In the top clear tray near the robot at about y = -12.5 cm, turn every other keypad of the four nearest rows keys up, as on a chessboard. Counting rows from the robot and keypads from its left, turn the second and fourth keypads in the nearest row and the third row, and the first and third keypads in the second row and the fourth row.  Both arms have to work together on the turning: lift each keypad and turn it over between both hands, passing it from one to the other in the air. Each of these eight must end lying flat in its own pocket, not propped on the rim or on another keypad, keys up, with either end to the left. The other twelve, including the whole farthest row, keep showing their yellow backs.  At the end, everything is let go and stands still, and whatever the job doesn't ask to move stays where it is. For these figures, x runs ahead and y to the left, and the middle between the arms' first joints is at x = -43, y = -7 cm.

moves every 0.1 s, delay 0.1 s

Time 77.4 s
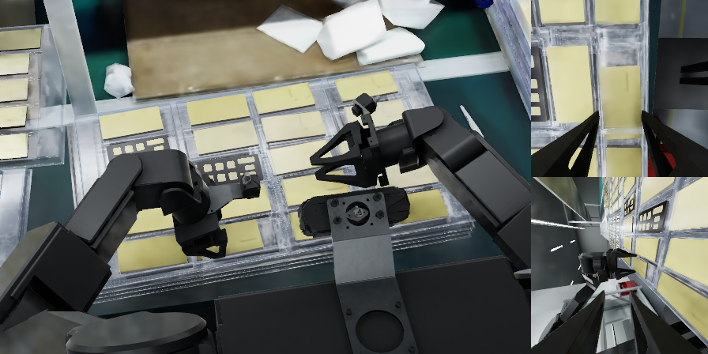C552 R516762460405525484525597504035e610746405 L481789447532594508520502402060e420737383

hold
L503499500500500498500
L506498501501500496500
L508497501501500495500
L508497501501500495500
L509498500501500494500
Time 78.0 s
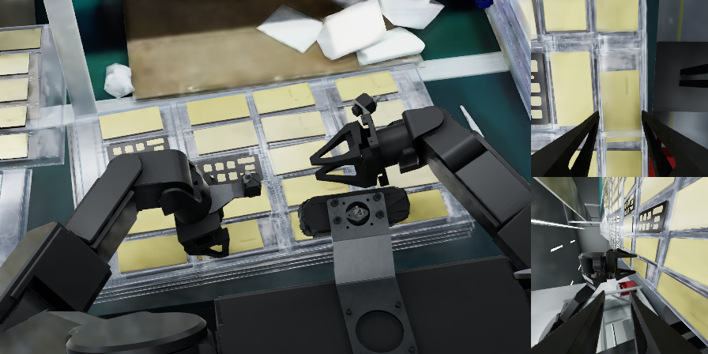C552 R516762460405525484525597504035e610746405 L483788447536593509519502402060e420737383

L510498500500500494500
L508499500500500496500
L505499499
L503500498500501498500
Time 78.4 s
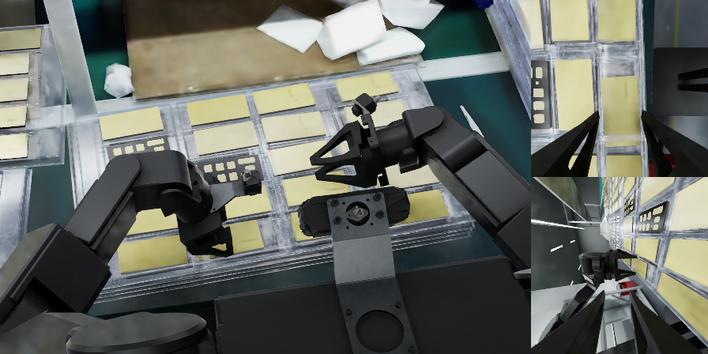C552 R516762460405525484525597504035e610746405 L484787447540591509519502402060e420737383

L501502498500502501500
L499503498499501503500
L497503498499501504500
L497502499499501503500
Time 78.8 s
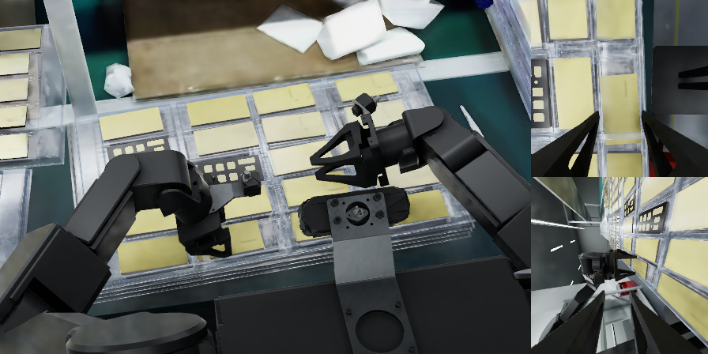C552 R516762460405525484525597504035e610746405 L483788446537592509518502402060e420737383

L500500500500500500500
L500500500500500500500
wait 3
L502499501500500498500
L505497501501500496500
L504498501
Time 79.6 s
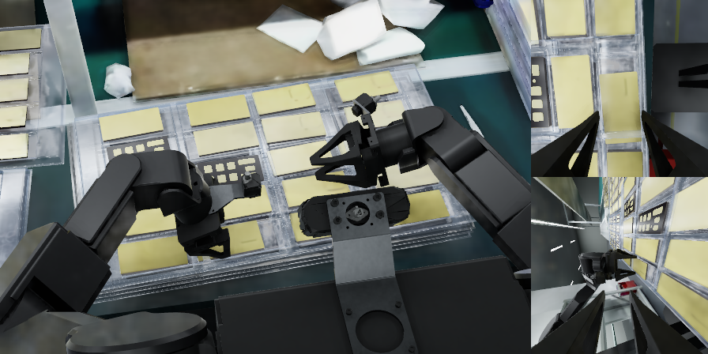C552 R516762460405525484525597504035e610746405 L484787446539592508518502402060e420737383

L502499500
L499502498499501502500
L496503497499501504500
L496501499500501503500
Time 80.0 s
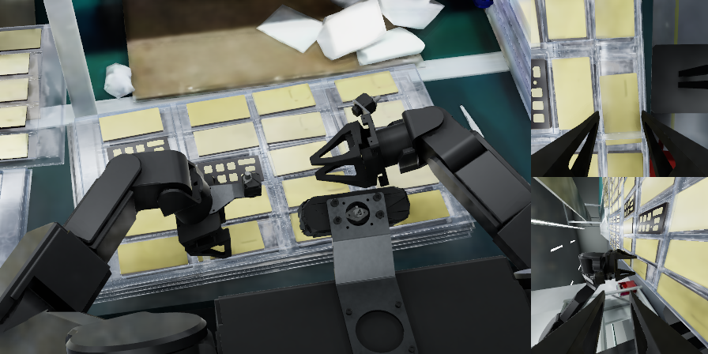C552 R516762460405525484525597504035e610746405 L483788446537593508517502402060e420737383

L495502498499501503500
L492503498499501505500
L493504497499501505500
L492503497499500504500
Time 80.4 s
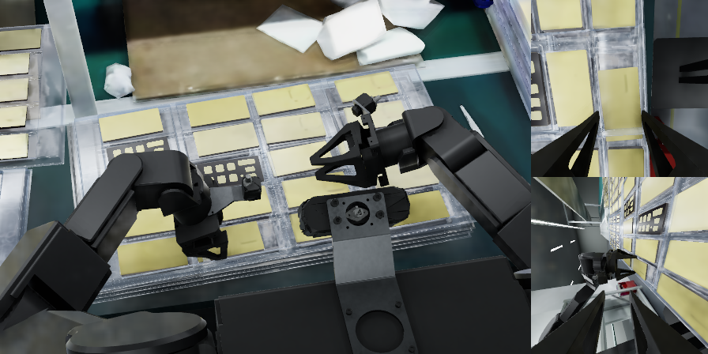C552 R516762460405525484525597504035e610746405 L481789446532594507516502401060e420736384

L491503497499500505500
L490503497499500505500
L490503496499501505500
L489503496499502505500
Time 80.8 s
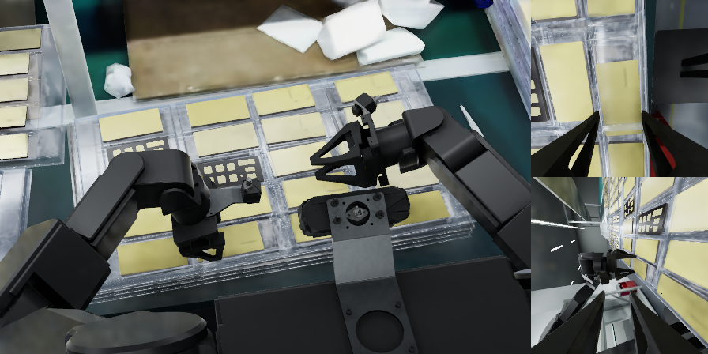C552 R516762460405525484525597504035e610746405 L479789445526596506514503401060e419734385

L489504495498502505500e493489504
L489504495498502505500e493488504
L500500500500500500500
L500500500500500500500
